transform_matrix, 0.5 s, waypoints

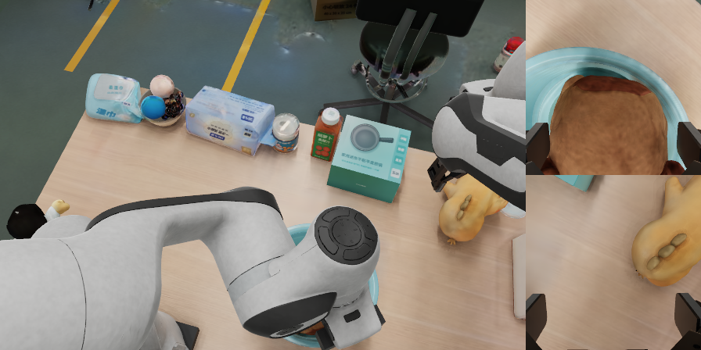R 389 -250 239, 0 0 -100, 43 -90 0, 85. L 114 -51 184, 2 -1 -100, -61 79 -2, 85. Camera -109 -14 968, 49 13 -86, 26 -97 0
right matrix: 0.902 0.432 0.001 0.389 0.432 -0.902 0.000 -0.250 0.001 0.000 -1.000 0.239; gripper: 0.085
left matrix: -0.789 -0.614 0.024 0.114 -0.614 0.789 -0.011 -0.051 -0.012 -0.023 -1.000 0.184; gripper: 0.085

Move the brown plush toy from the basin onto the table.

right matrix: 0.902 0.431 0.001 0.389 0.431 -0.902 0.001 -0.250 0.002 0.000 -1.000 0.239
left matrix: -0.791 -0.612 0.003 0.112 -0.612 0.791 -0.002 -0.056 -0.001 -0.003 -1.000 0.160
